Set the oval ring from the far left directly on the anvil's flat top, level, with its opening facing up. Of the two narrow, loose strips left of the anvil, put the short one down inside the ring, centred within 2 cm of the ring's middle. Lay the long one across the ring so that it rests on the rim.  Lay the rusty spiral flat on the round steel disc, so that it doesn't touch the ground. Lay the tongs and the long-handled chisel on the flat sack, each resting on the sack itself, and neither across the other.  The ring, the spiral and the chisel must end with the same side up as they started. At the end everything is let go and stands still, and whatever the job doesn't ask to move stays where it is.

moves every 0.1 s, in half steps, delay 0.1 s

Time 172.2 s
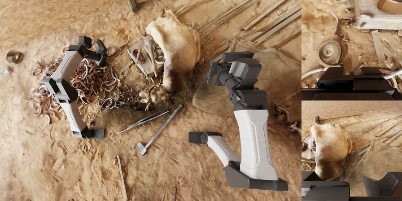C579 R565649305501569573600499499074 L397701354544587520554492416011

L543478542524524484490
L545478543524524484490
L546482545524524484490
L546484545524522484490
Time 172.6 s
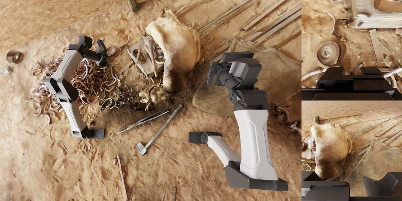C579 R565649305501569573600499499074 L398701353545587518550492414011

L546484545525520482490
L545484547525518482490
L545484547525518482490
L545484547525516482490
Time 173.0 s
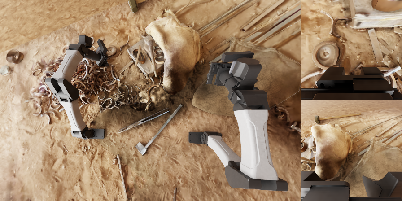C579 R565649305501569573600499499074 L398701353546587516548491413011

L545484547527516483490
L543484547526514485490
L541484548526512485490
L537484546523508486490
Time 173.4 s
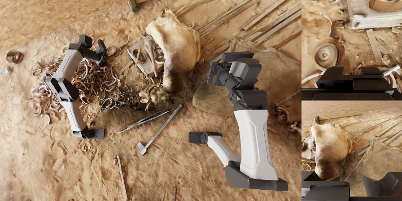C579 R565649305501569573600499499074 L399701353548587515545491411012

L537484546523508488490
L535484545523506488490
L535484545523506488490
L535484545524506489490
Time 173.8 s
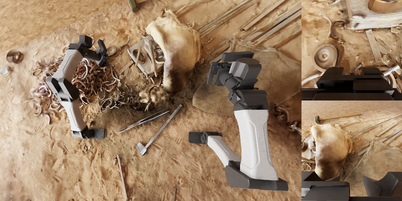C579 R565649305501569573600499499074 L399701353548586515544490411012

L531484544524504489490
L526484541524502490490
L522484540524498490490
L519484538524496490490
L513484536521492491490
L508484532520490493490
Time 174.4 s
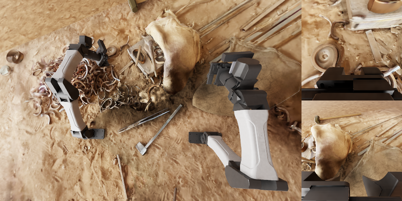C579 R565649305501569573600499499074 L399701354549586516544491411012

L503484529518488494490
L497482527518486494490
L492482523515484495490
L487482521514480497490
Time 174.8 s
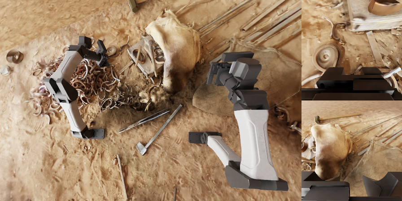C579 R565649305501569573600499499074 L400701354550584519546493412012

L483478521513480499490
L480476522511478500490
L478474521508478501490
L475470522508476501490
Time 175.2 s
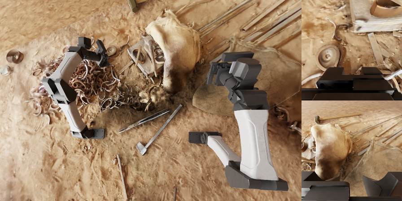C579 R565649305501569573600499499074 L400701355550583523549494413012

L475470522510478502490
L475472522509480504490
L475472522511482505490
L475472522511484505490
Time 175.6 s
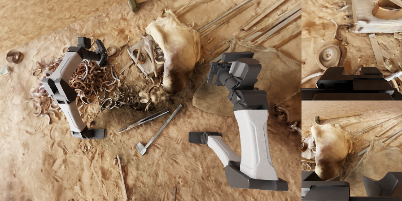C579 R565649305501569573600499499074 L400700355550583523552493415011

L476472520511484505490
L476472520511484505490
L476472520511486505490
L480472517511490505490
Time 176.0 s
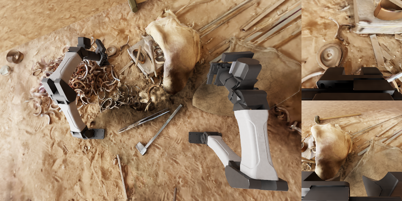C579 R565649305501569573600499499074 L400700355550583525554493416011

L483474515509494504490
L486474513509496504490
L491480511507498503490
L493484510506500500490
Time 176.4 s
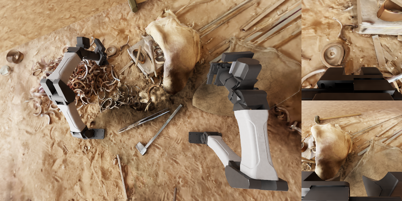C579 R565649305501569573600499499074 L398699356548583528557495418011

L496484509
L496484509
L496486509
L495488513
L493490517
L491492522
L489494526
L489494530
L489498532
L492502529
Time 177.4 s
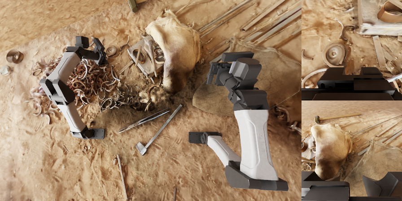C579 R565649305501569573600499499074 L398698357547583529558495419011

L495508528
L495510526
L495510526
L495508526
L495510526
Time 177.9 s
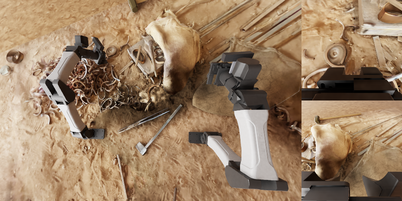C579 R565649305501569573600499499074 L397697357547583529558495419011

L496508524504504500490
L496506520506504500491
L497508518506504500491
L498508514506502500491
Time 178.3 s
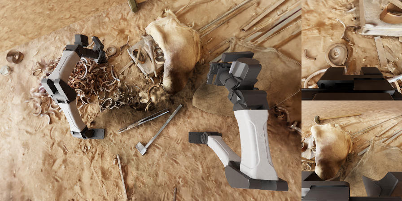C579 R565649305501569573600499499074 L397698358547584528558495419010

L498506514506502500491
L498508514506502500491
L497508512
L499510508
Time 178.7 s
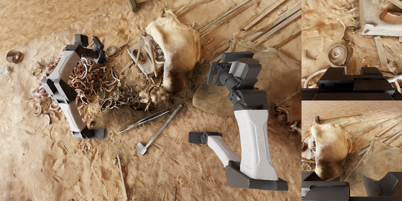C579 R565649305501569573600499499074 L397698359547583529558495419010

L500510506
L501512503
L501514498502500501491
L503514493
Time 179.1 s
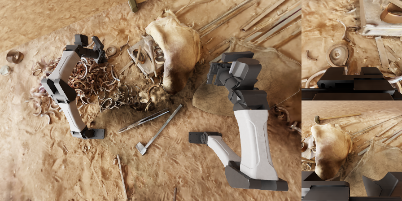C579 R565649305501569573600499499074 L397698360547583530558497418010

L504514486
L504516484499498502491
L505514478
L506512470493498501491
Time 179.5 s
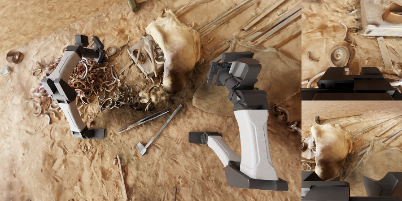C579 R565649305501569573600499499074 L397699362547582533558499418010

L507508462490496502491
L508508456488496502491
L507510453488496503491
L508512451486496503491
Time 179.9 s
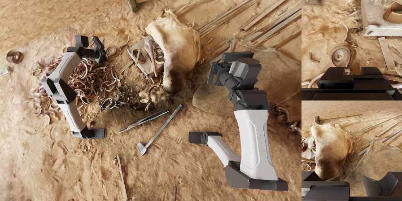C579 R565649305501569573600499499074 L397699362548581535558502418010

L509514447483494504491
L508516445481494503491
L509518443481494503491
L509518443480494502491
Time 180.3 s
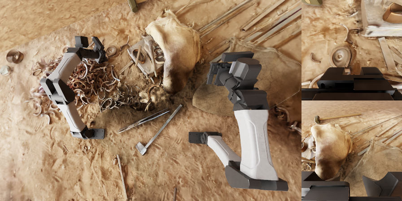C579 R565649305501569573600499499074 L397699363548580537558503418010

L509518443479494504491
L509518443477494503491
L509518443477494503491
L509518443477494503491
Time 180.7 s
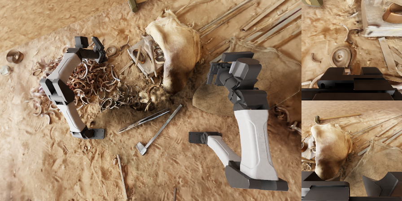C579 R565649305501569573600499499074 L397699363547580538558504419010

L508520445478496501491
L508520451480496500491
L505522458480498500491
L504520465482498501491
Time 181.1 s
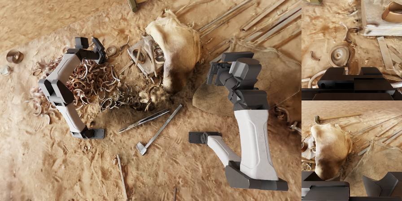C579 R565649305501569573600499499074 L397699360546581537559503419010

L502518470485498500491
L502516475487500499491
L500516478487500499491
L500516478487500499491
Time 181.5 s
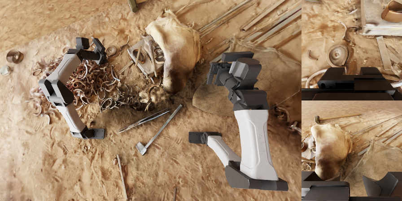C579 R565649305501569573600499499074 L397699359545582536560502420010

L502508486489500500515
L500500494489500500515
L500500494489500500515
L504494510
L509502521503504497500
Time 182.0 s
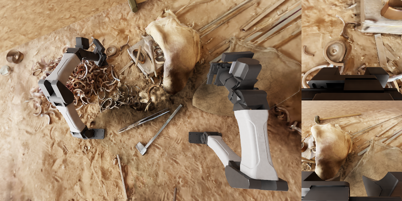C579 R565649305501569573600499499074 L396698355543585530561498421025

L508506523506504496500
L510506524506504496500
L510508524507504494500
L510508524506504496500
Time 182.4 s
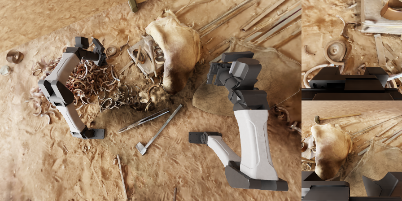C579 R565649305501569573600499499074 L396697355542585530561498421025

L509514519504504495500
L509518515502504494500
L508516508
L506506507
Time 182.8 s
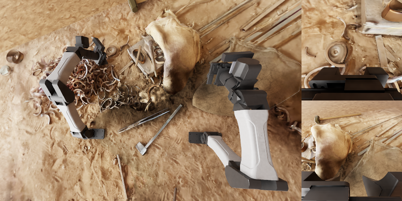C579 R565649305501569573600499499074 L397698357543585530561497421025

L503496508
L501494507
L498496504
hold
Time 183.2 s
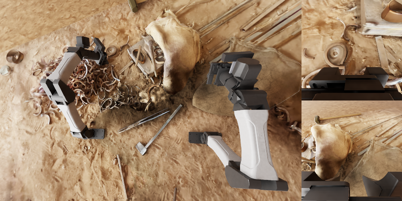C579 R565649305501569573600499499074 L398699358545584531560497420025

hold
hold
hold
hold
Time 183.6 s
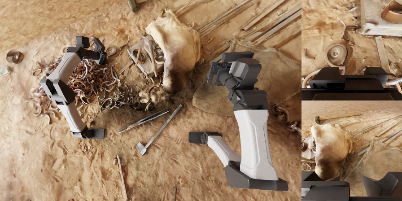C579 R565649305501569573600499499074 L397699358545583531560497420025

L501494498498496504500
L503488499498492504500
L503484499496488505500
L500478500495486507500
L497474501495482507500
L499480493492482508500
L503490484487480510500
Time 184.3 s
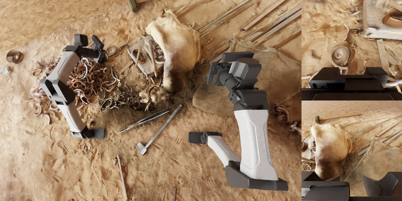C579 R565649305501569573600499499074 L397695360544583535563499422025

L504490480487482510500
L510488481489482511500
L512490477490482509500
L511490474490482509500
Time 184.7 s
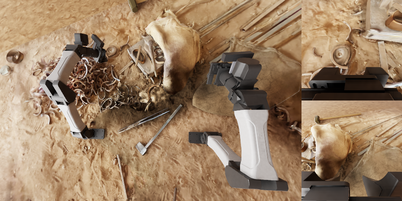C579 R565649305501569573600499499074 L398694360541584535567498426025

L508486475490482509500
L506484474490482509500
L505480472490482509500
L504480476492484508500
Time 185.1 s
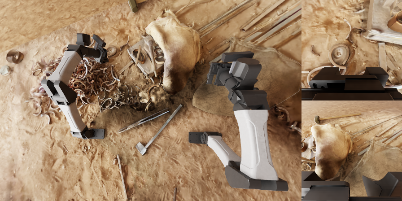C579 R565649305501569573600499499074 L399695359537586535571497430025

L503478477494488508500
L501476481497490507500
L501476481497492507500
L501476481498494506500
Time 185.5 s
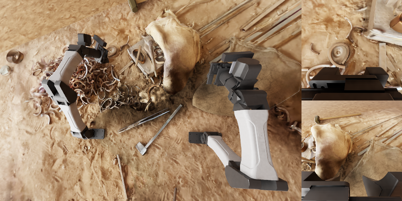C579 R565649305501569573600499499074 L400695358535587535574497432025

L503476482498494506500
L503476484498496504500
L501482487
L498492490
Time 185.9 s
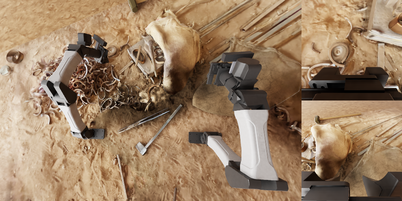C579 R565649305501569573600499499074 L400693357533588535575498434025

L496504494
L496514494
L497512497
L498510499
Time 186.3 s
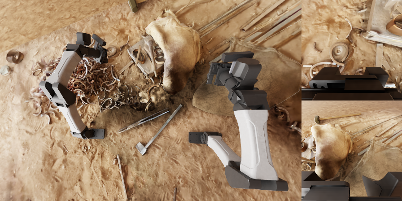C579 R565649305501569573600499499074 L400691356532588535575499434025

L499506502
L498506504
L498504504
L500504504
L500504504
L498504504
L498504504
L500504504
L501504503
L501504503
L500504504
L501504503
L499502497499504502500
L500502494497508501500
L498500488497512503500
L497498486497514503500
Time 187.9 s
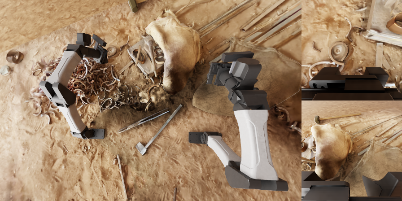C579 R565649305501569573600499499074 L400691355532588534575499434025

L500498485497516503500
L501498483497518503500
L503494482497518503500
L503492482497520501500
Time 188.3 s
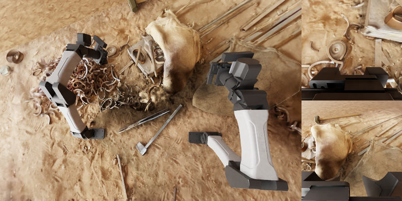C579 R565649305501569573600499499074 L399692353531590531571499430025

L503490482497520501500
L505488483498520499500
L507486488499516497500
L508486492502512496500
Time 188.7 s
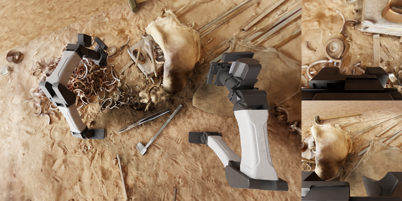C579 R565649305501569573600499499074 L398692351531591527567499425025

L510484498502508496500
L510484498502506494500
L510484498502506494500
L510486498502506494500
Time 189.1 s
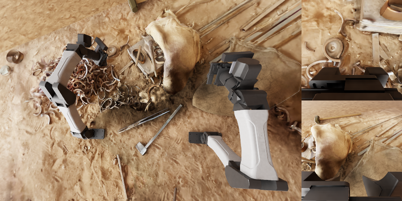C579 R565649305501569573600499499074 L398692350531592526565499424025

L510486498502506496500
L507486499
L504488500
L504488502
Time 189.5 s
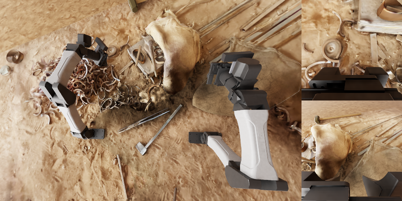C579 R565649305501569573600499499074 L399692350533591525563498423025

L502490501
L501492503
L501492503
L501492503
L502494501
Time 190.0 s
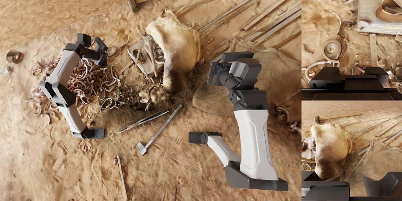C579 R565649305501569573600499499074 L399691350533591525563498422025

L500494500
L500494500
L500494500
L500496500
L500494500
L500496500
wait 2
